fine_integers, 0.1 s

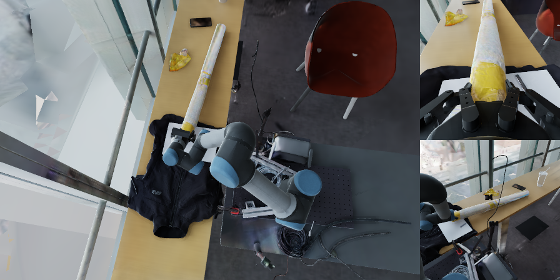R 601 -240 75, -8 -76 -65, -99 10 1, 54. Camera 379 297 1513, 6 -33 -94, -99 -17 0
60110,-24004,7462,16080,-17732,7352,5435

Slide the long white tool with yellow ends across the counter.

60149,-24101,7642,16044,-17735,7393,1463
